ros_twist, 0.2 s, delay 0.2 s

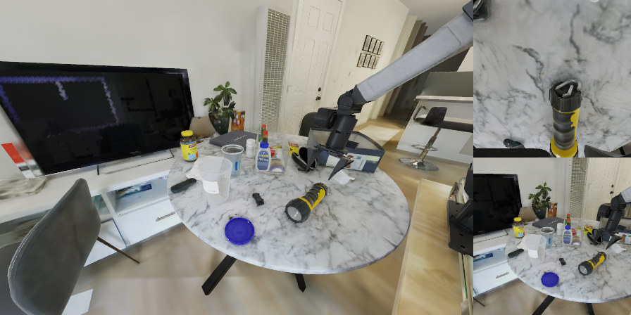R 322 43 109, 6 24 -97, -100 1 -5, 74. Camera 161 548 394, 69 -57 -46, -64 -77 0

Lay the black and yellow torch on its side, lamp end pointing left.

twist: {linear: {x: 0.001, y: 0.000, z: 0.002}, angular: {x: -0.03, y: -0.01, z: 0.02}}
gripper: {position: 0.074}
